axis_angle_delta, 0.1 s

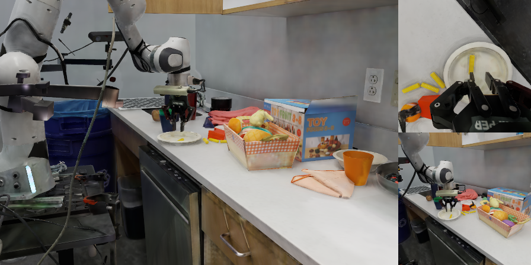R 531 227 57, -2 2 -100, -73 68 2, 30. Camera 90 -1118 372, 36 91 -23, 93 -37 0

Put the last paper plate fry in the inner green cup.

position: 0.0 -0.8 -0.6; rotation: -0.41 -0.34 -0.85 1.9; gripper: 3.0
